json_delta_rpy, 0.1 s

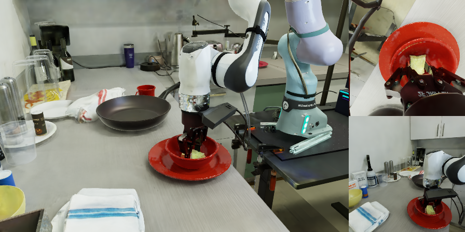R 511 185 22, 0 0 -100, 79 61 -1, 47. Camera 751 869 465, -24 -89 -39, -97 26 0

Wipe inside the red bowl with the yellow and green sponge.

{"arm": {"position": {"x": -0.3, "y": 0.0, "z": 5.0}, "grip": 0.08}}
